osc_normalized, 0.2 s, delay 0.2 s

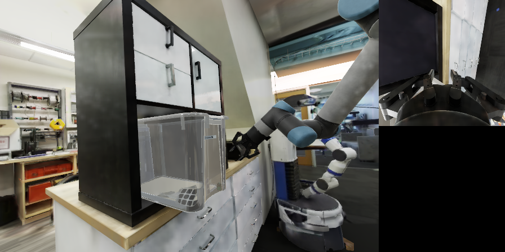R 631 -219 161, 75 -4 -66, -66 3 -75, 47. Camera 398 527 281, 55 -83 4, -83 -55 -6

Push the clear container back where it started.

[-0.251, 0.173, 0.139, 0.001, 0.021, 0.000, -0.10]
